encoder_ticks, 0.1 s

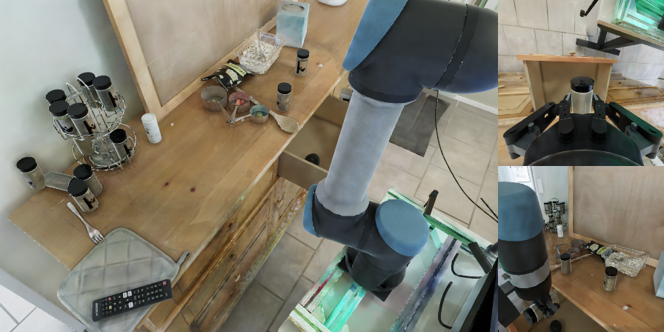R joints -249 -82 108 -105 -82 99, 328 -372 353, 7 22 -97, -20 96 20, 40. Camera 3 480 1054, 42 -46 -78, -73 -68 0
-781,1114,3275,849,1119,3179,40

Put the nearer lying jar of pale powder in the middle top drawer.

-762,1269,3299,604,1131,3212,1
